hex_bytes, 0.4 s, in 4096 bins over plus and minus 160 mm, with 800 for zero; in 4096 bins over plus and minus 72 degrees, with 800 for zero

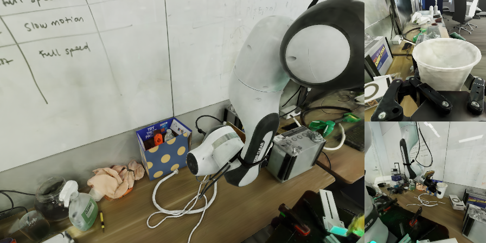R 286 598 595, 80 35 49, 51 4 -86, 80. Camera 902, -2 59 80, 100 4 0

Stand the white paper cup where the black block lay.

3897789A57FF806800172
